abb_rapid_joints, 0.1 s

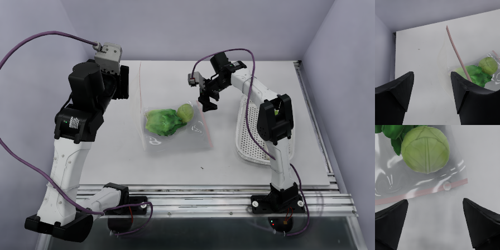R joints 25 129 116 -56 -35 -60, 426 -27 109, 1 64 -77, 100 1 2, 81. L joints -14 59 86 -45 -9 6, 296 264 412, 95 -8 -30, -12 -98 -14, 55. Camera -196 51 972, 50 -1 -86, -1 -100 0
T_ROB_R: MoveAbsJ [24.7,128.8,115.6,-56.4,-35.3,-59.9], vmax, fine, tool0;
T_ROB_R: g_MoveTo 80.6;
T_ROB_L: MoveAbsJ [-14.4,59.1,86.3,-44.5,-9.4,5.8], vmax, fine, tool0;
T_ROB_L: g_MoveTo 55.2;

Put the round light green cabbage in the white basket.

T_ROB_R: MoveAbsJ [25.8,133.1,121.8,-62.2,-38.1,-63.1], vmax, fine, tool0;
T_ROB_R: g_MoveTo 81.4;
T_ROB_L: g_MoveTo 56.0;
